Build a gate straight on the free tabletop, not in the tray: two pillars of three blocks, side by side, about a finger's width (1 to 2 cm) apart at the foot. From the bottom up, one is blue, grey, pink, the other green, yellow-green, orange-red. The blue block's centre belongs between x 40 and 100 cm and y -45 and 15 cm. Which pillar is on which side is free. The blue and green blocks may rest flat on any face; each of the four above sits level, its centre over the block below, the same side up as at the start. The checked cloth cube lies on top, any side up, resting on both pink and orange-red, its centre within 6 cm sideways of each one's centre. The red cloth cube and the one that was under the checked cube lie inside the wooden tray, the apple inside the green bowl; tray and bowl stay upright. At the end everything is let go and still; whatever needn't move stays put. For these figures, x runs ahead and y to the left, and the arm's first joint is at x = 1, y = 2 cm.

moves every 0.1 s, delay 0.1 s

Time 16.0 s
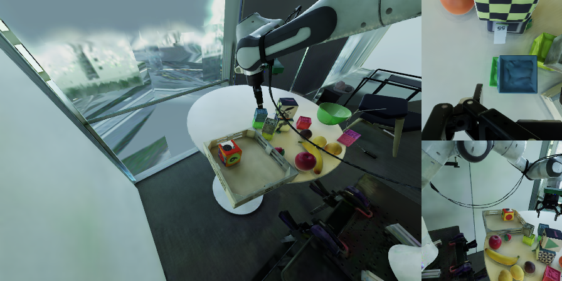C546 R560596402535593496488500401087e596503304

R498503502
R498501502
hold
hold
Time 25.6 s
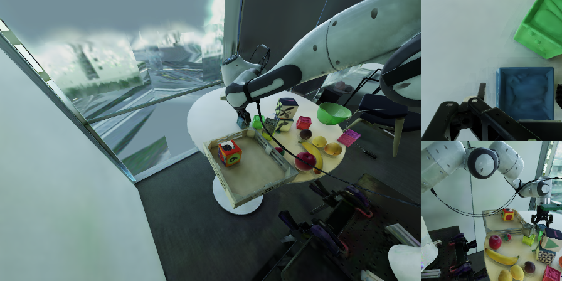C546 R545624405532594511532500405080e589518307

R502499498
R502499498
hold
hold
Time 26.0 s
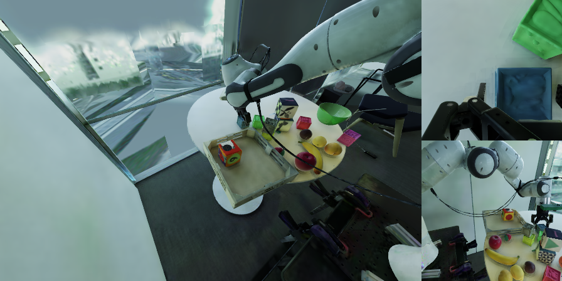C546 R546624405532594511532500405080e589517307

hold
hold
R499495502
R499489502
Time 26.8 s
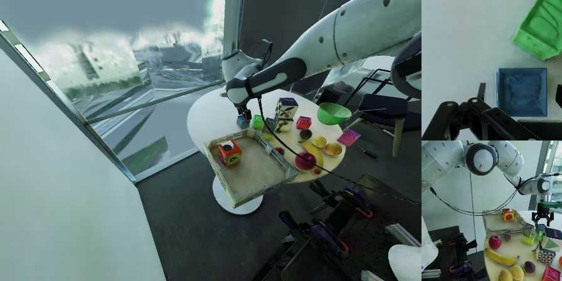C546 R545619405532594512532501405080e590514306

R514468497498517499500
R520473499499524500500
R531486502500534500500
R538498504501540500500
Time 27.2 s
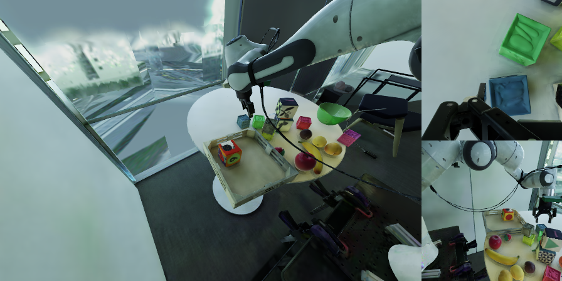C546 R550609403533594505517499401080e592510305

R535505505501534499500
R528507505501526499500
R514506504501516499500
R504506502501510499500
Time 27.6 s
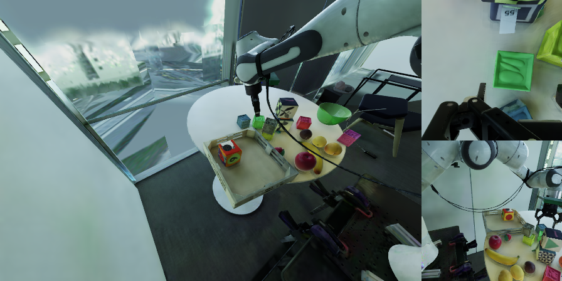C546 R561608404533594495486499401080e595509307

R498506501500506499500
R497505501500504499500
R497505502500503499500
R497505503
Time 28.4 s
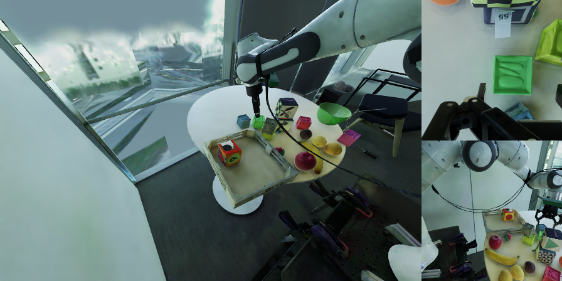C546 R562610403533594492480499402080e595511308

R500499503
R501499502
hold
hold
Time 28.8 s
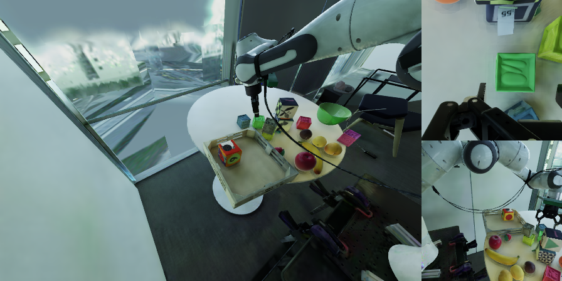C546 R561610404533594493479500402080e595512309

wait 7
R504508498
R507517497500501500500
R511530496500502500500
R514541497
R513541498
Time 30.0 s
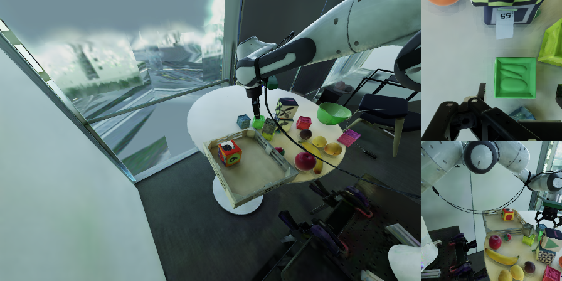C546 R563614403534594491479499402080e595513309

R512537498502502501500
R507524499502502501500
R503512500502502502500
R500503501502502502500
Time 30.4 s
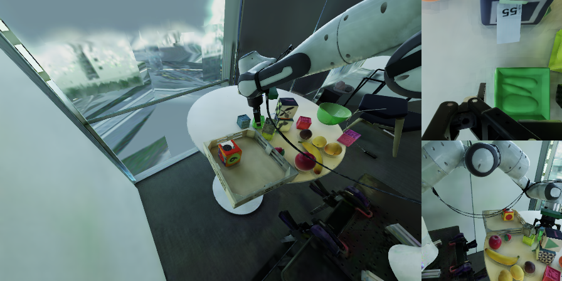C546 R567624402535593491478498402080e595515310

R499500502502502502500
hold
hold
hold
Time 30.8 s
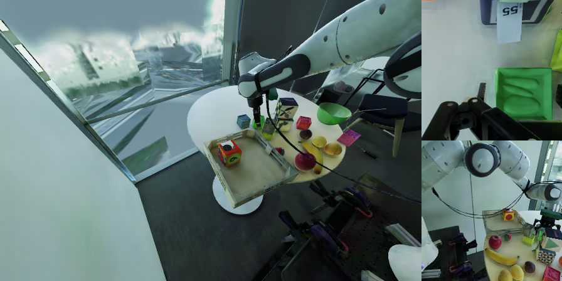C546 R567625403534594491477499403080e595516310

hold
R499499497
R499498496
R499498497
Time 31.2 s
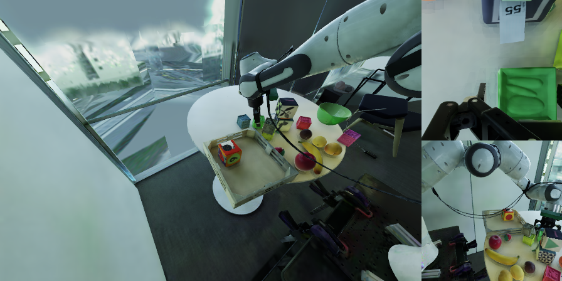C546 R567625403533594492476500403080e596515310

R500498498
hold
hold
hold
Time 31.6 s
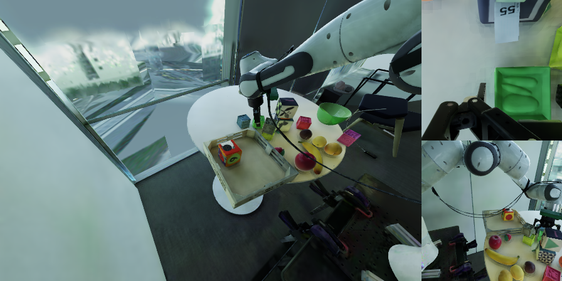C546 R567624402533594492476500403080e596514310

hold
hold
R500500501500499499460
R500500501500499499460
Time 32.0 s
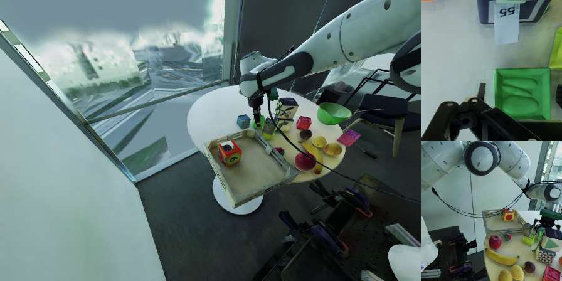C546 R567625402533594491476499403079e596514310

R500500501500499499460
R501500502500499499460
R501500502500499499460
R501502501500499499460
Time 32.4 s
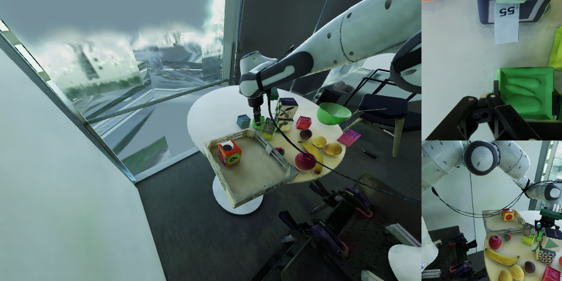C546 R567624402533594492476500403050e596514310

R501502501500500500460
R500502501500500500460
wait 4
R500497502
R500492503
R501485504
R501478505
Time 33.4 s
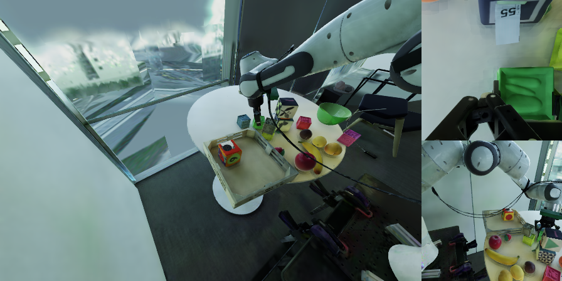C546 R567624403533594492477500403050e596514310

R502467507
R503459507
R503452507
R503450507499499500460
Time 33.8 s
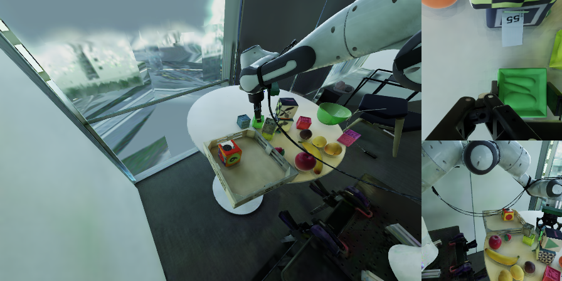C546 R567618405533594493476501403054e596513310

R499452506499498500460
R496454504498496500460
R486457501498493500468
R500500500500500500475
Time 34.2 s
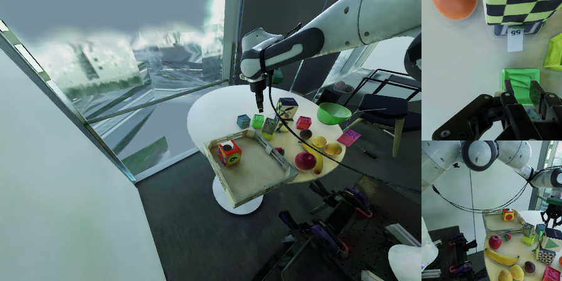C546 R566605407533594493477501403020e597510309

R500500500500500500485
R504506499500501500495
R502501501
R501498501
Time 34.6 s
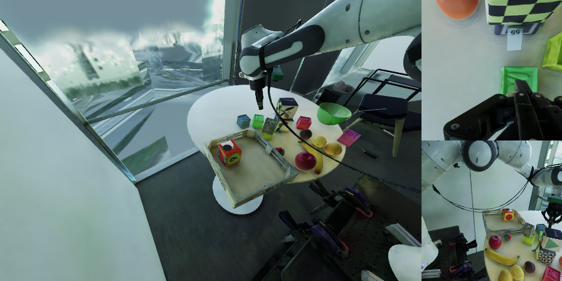C546 R566604407533594493478500402000e597511309

R500497501
R500497501
R493496499501501500540
R485494497500501500540
R482499495500501500540
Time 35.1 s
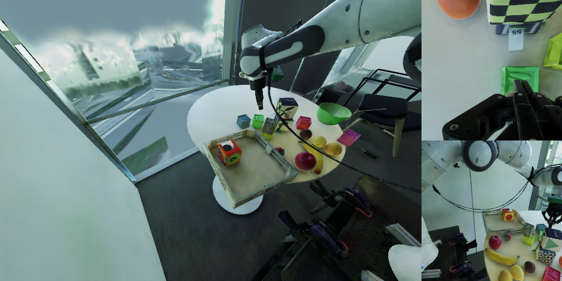C546 R566604407533594493478501402007e597511309

R480504494500501500540
R486513493499502499540
R493521495499502499540
R497518497499502500539
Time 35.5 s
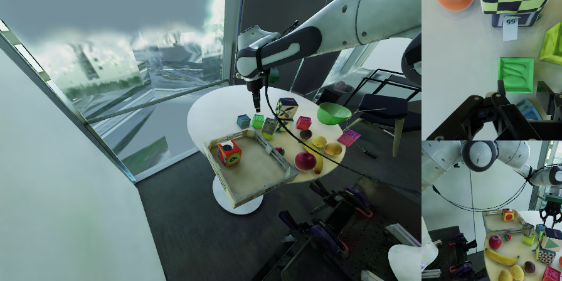C546 R562605406533594494479501402046e595511308

R498512500500502500529
R497505501500501501519
R497500502500501501510
R497499502
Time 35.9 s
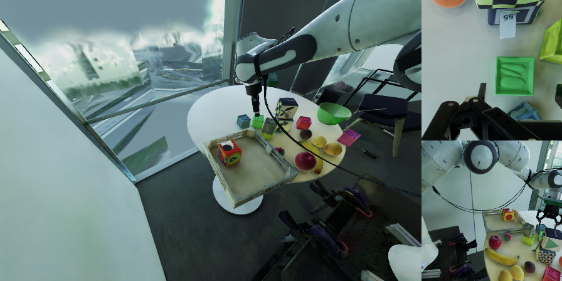C546 R562609405534594493478500402079e595513309

R497499502
R497499502
R498500501
R498501500
R499502500
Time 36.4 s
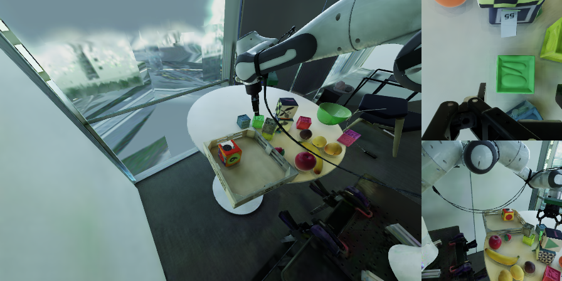C546 R562609406533594493478501402080e595513309

hold
hold
hold
hold
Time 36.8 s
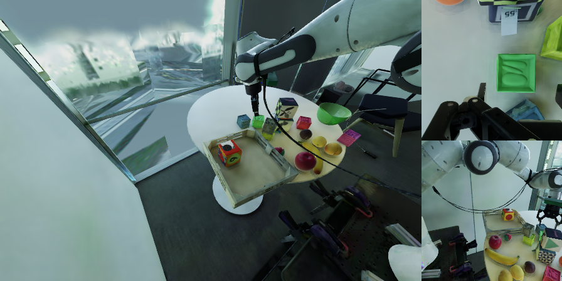C546 R561609406533594493477500403080e595514309

R500498499
R501498498
R501499498
hold
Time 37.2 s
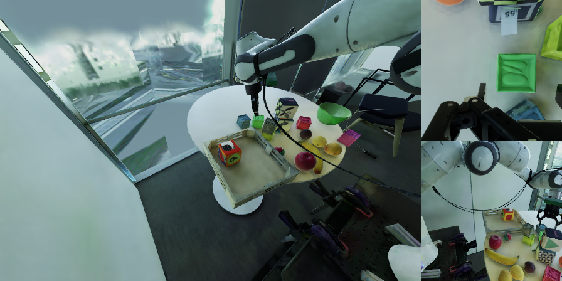C546 R561609406533594493477500403080e595514309

hold
R502504498
R503509498500501500500
R508522497500502499500
R512533496
R513538496
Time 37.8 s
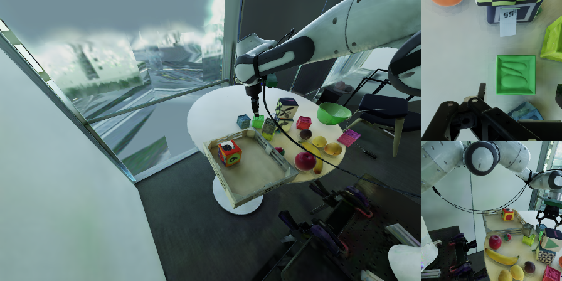C546 R562611405533594492476500403080e595515310

R513538497
R510531498
R508523498
R505513499
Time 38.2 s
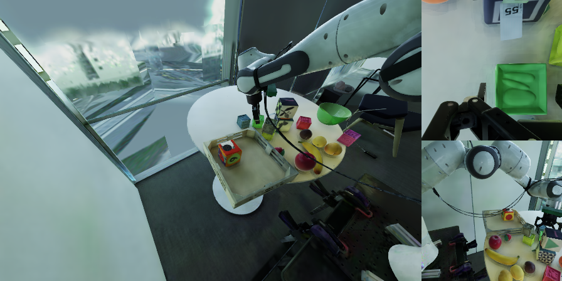C546 R566622404534593490475499403080e595517311

R503506499
R501502500
hold
hold
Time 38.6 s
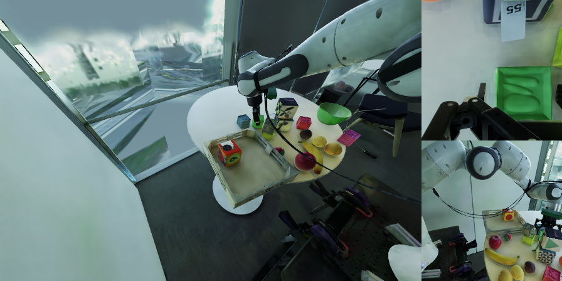C546 R566624404534594490475499403080e595518311

hold
R502501499
R502499498
R502497498
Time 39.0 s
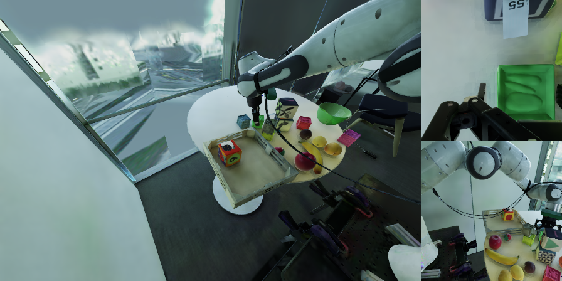C546 R566625404533594492475500403080e595518311

R502496498
R501497499
R501498499
hold
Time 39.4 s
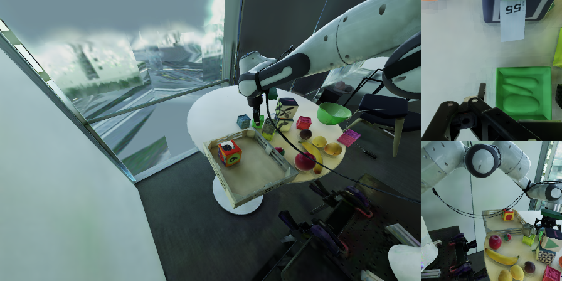C546 R566624404533594492475500403080e595516311

hold
hold
hold
hold
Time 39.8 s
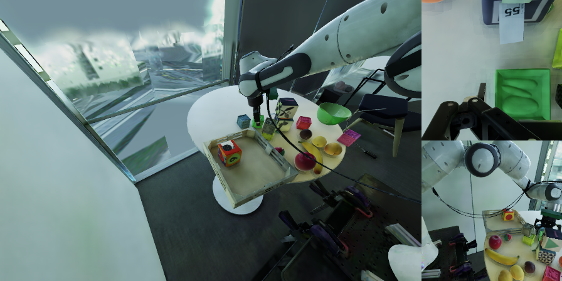C546 R567624404533594492475500403080e595516310

hold
hold
R499501501500501500460
R499501501500501500460
R499501501500501500460
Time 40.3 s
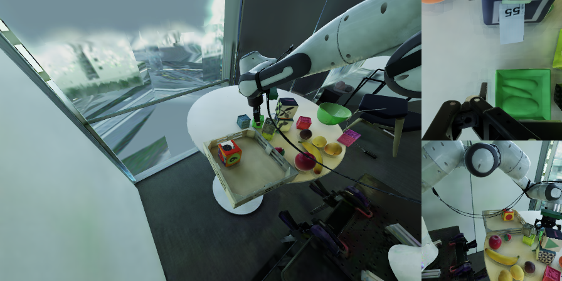C546 R567624404534594492475501403072e595516310

R499501501500500500460
R499501501500500500460
R499502501499500500460
R500502501499500500460
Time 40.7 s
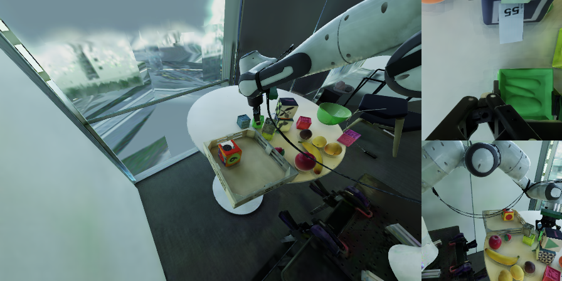C546 R567624404533594492475501403050e595515310

R500502501499500500460
R500502501
R500502501
R500502501
R500502501
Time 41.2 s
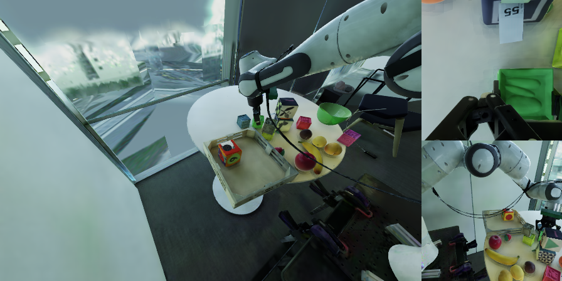C546 R567624404534594492475501403050e595516310

R500497502
R500493503
R501486504
R501479504
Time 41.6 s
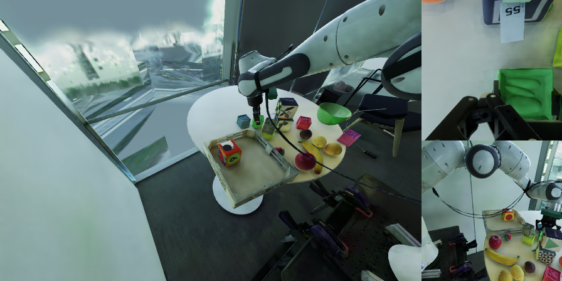C546 R567624404534594491474500403050e595517311

R501469505
R501462505
R501455505
R502450504
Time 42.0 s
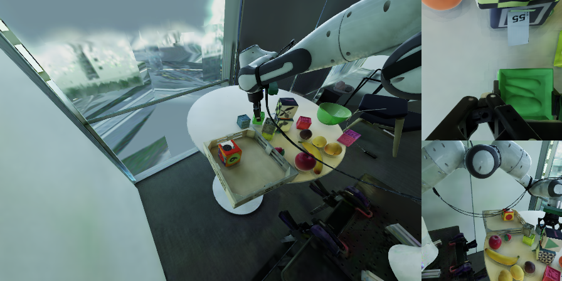C546 R567618407534594492474501404050e596516311

R498447503499497501490
R495447502499496501490
R484451498499492501490
R474455495499488501490
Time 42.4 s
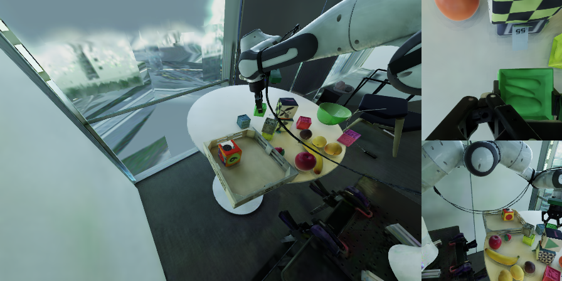C546 R566606409534594492475501403050e596515310

R457465488499481500490
R444474483500476499490
R432487478500470498490
R425497475500465498490
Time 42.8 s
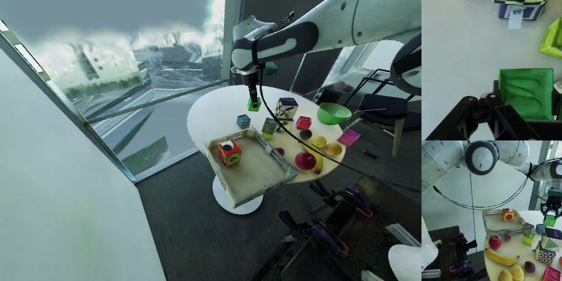C546 R554598407533594497491500400050e593514308

R429509479500467499490
R436519485501470499490
R458522494501478500490
R475522501502485500490
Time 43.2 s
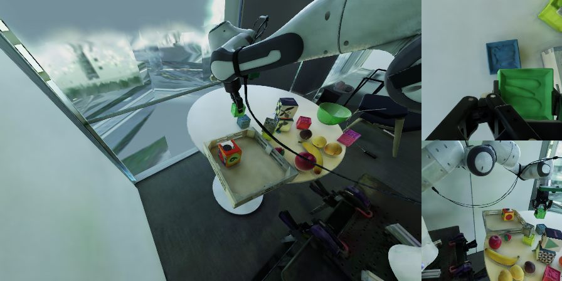C546 R532601399533594506521499402050e585517304

R489512506502491500490
R496502507501494500490
R497495506501495501490
R497492506501496501490
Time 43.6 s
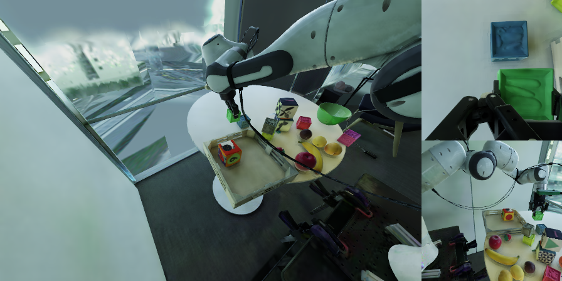C546 R529607398534594508528499404050e582520303

R497492505501496501490
R497493504501497501490
R497494502501497500490
R498496501
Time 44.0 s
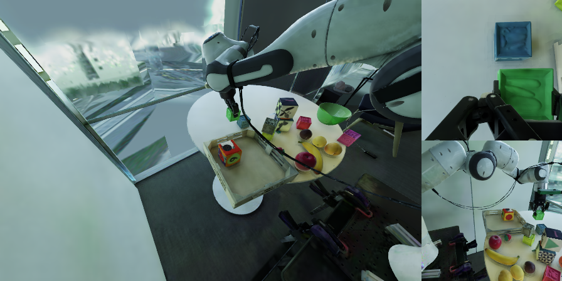C546 R528606399533594510530499405050e583521304

R499497500
R500498499
R500499499
R500499498
